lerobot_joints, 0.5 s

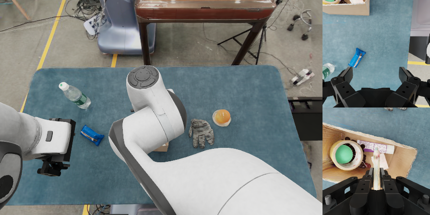R joints 24 3 6 -129 0 132 58, 458 11 206, 0 0 -100, -96 -29 0, 11. L joints -1 -41 0 -152 -1 113 45, 339 247 325, 4 -2 -100, -100 -1 -4, 85. Camera 247 -32 857, 39 1 -92, 0 -100 -1
{"right_j1.pos": 24.2, "right_j2.pos": 3.1, "right_j3.pos": 5.5, "right_j4.pos": -129.2, "right_j5.pos": -0.2, "right_j6.pos": 132.2, "right_j7.pos": 57.9, "right_grip.pos": 13, "left_j1.pos": -0.6, "left_j2.pos": -41.2, "left_j3.pos": 0.5, "left_j4.pos": -152.4, "left_j5.pos": -0.9, "left_j6.pos": 113.3, "left_j7.pos": 44.6, "left_grip.pos": 100}

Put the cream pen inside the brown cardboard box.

{"right_j1.pos": 24.2, "right_j2.pos": 9.0, "right_j3.pos": 5.2, "right_j4.pos": -131.0, "right_j5.pos": -1.1, "right_j6.pos": 140.0, "right_j7.pos": 58.3, "right_grip.pos": 0, "left_j1.pos": -0.6, "left_j2.pos": -41.2, "left_j3.pos": 0.5, "left_j4.pos": -152.4, "left_j5.pos": -0.9, "left_j6.pos": 113.3, "left_j7.pos": 44.6, "left_grip.pos": 100}
